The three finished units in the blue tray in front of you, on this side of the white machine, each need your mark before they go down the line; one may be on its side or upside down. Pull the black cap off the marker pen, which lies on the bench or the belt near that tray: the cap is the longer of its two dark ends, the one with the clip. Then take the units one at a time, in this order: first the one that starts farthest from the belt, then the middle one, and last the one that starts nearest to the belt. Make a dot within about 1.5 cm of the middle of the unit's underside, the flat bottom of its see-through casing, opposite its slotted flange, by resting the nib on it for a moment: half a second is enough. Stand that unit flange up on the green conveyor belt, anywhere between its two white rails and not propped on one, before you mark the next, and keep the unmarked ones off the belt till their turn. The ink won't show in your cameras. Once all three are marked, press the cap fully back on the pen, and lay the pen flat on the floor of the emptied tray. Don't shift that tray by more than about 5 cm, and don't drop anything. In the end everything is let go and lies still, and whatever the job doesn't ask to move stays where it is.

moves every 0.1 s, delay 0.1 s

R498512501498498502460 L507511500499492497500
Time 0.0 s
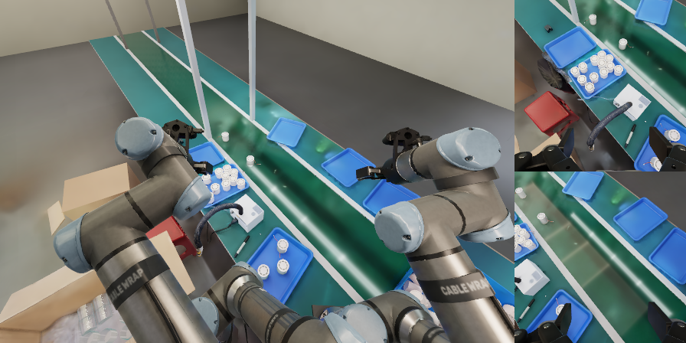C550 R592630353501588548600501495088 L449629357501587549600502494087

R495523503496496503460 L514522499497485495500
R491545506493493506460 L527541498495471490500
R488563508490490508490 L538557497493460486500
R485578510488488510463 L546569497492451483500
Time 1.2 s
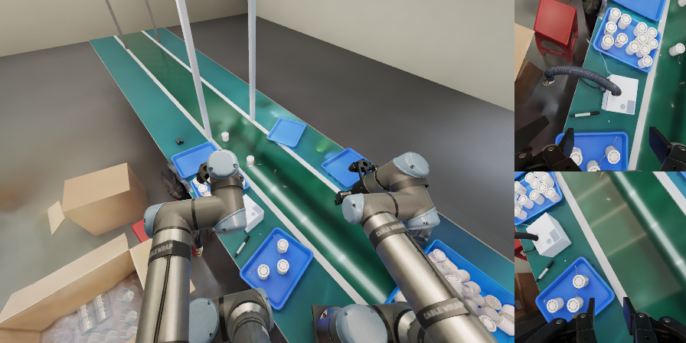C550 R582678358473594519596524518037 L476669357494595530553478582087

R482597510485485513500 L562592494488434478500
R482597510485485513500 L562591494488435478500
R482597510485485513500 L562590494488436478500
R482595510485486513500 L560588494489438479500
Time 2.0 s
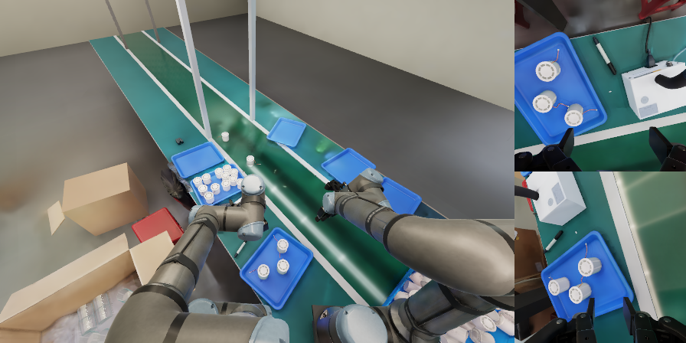C550 R574723363454588486582548530037 L504710356508599513451492587087

R495528504496496504500 L519527497496481493500
R497515502498498502500 L510515498498490496500
R499507502 L505508499499495498500
R499503502 L503504499
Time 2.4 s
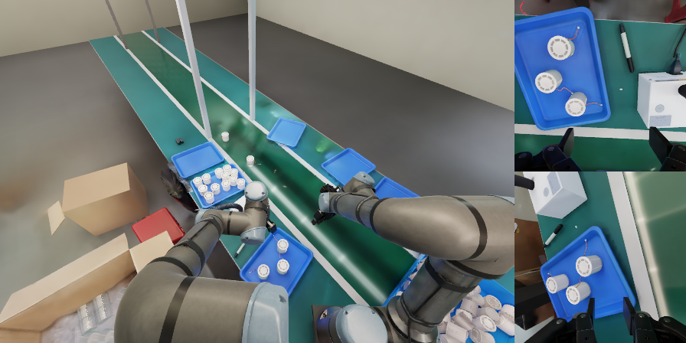C550 R572732364451585480579553531037 L510718355513599512434499575087

R500502501 L501502499
R500501501
hold
hold
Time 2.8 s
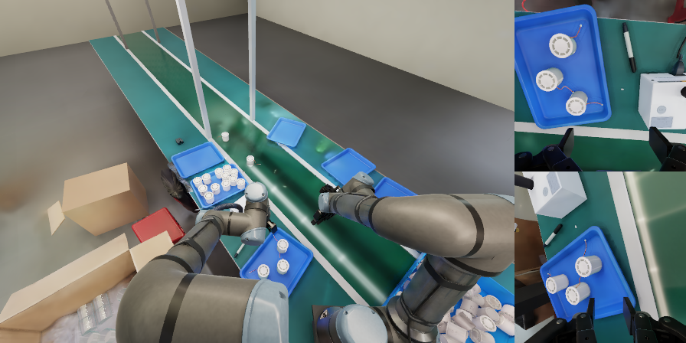C550 R572733364451585480579553532037 L510719355513598512433500574087

hold
hold
L487502505500496500460
L473504510500491500460
L457524516500486500460
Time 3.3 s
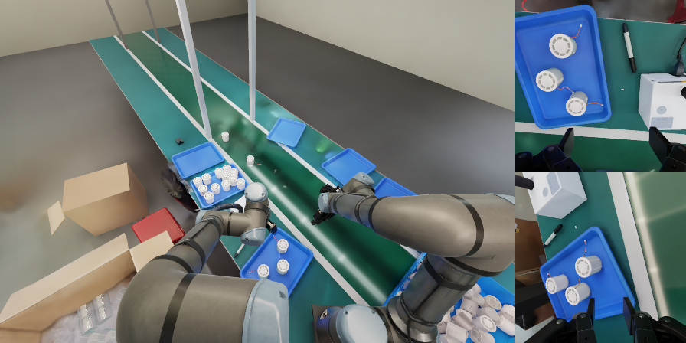C550 R572733364451585480579553532037 L510719355513598512432500574087

L446542521500482500490
L445565520500481500460
L448582519500482500466
L457594515500485500482
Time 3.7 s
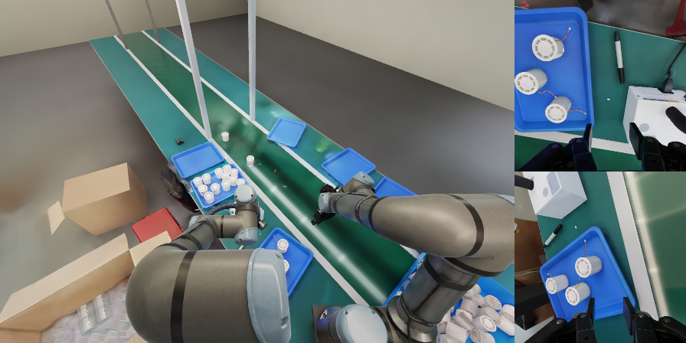C550 R572732364451585480579553532037 L498728359511598513423500564047

L465602511500488500482
L476606507500492500485
L484607503500495500494
L491594501500497500500
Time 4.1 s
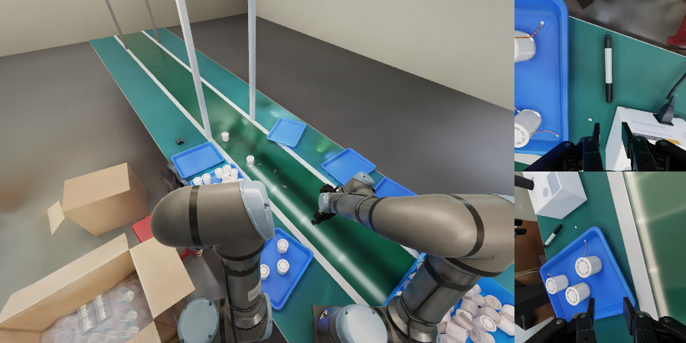C550 R572732364451585480579553532037 L489752363510598514417500556029

L495581499
L497556499
L498535499
L499519500
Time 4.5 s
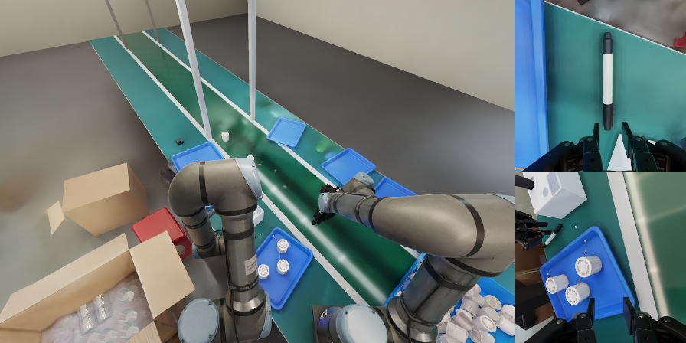C550 R572732364451585480579553532037 L488772363510598514416500555029

L499509500
L500504501
L500502501
hold
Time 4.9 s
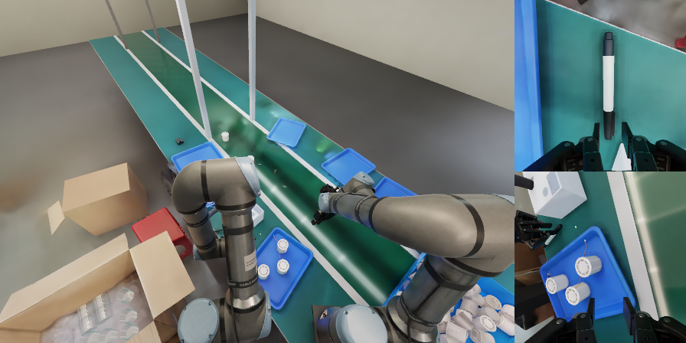C550 R572732364451585480579553532037 L488775362510598514416500554029

hold
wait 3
L501505499
L502510499
L502514499
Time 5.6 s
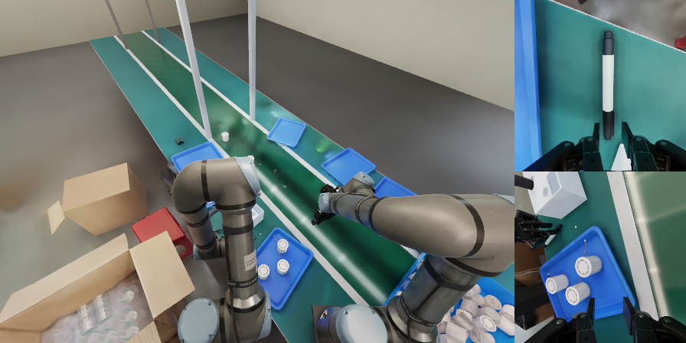C550 R572732364451585480579553532037 L488776363510598515416500554029

L502516499
L501513500
L500509500
L500506500500500500470
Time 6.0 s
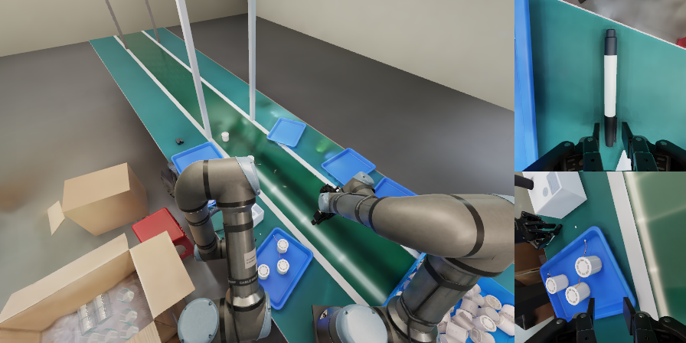C550 R572732364451585480579553532037 L488779363510598515416500554029

L500503500500500500470
L500502500500500500470
hold
L500501500500500500478
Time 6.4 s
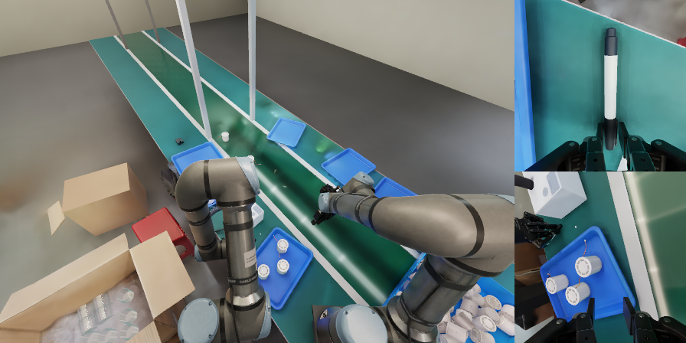C550 R572732364451585480579553532037 L488780363510598515416500554018

L500500500500500500486
L500500500500500500486
L500500500500500500486
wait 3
L500487500
L500474499
R499501500 L517458494499495494490
R499503500 L533447489498490488490
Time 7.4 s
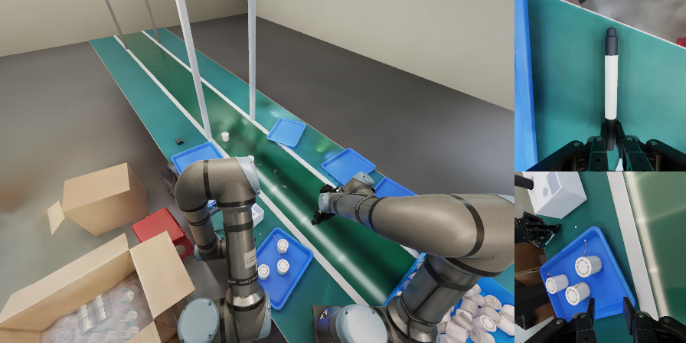C550 R572732364451585480579553532037 L488778363510598515416500554014

R498506500 L554444482497483480490
R498508500 L569444476497478474490
R498511499 L580446475496474469490
R497512499 L587448476496472466490
